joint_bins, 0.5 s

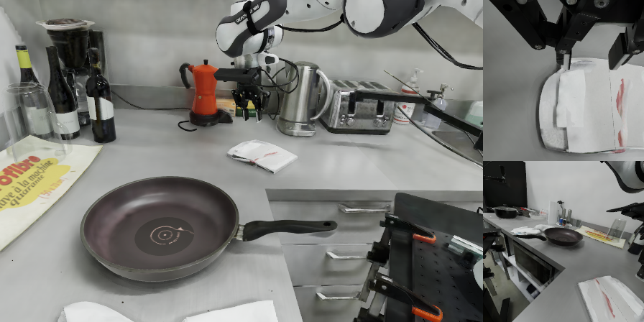R joints -16 62 -23 -58 13 112 66, 651 -391 122, -13 -8 -99, -98 17 12, 44. Camera 276 523 466, 36 -82 -46, -90 -43 7

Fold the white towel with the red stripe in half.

130 117 127 121 126 123 128 204
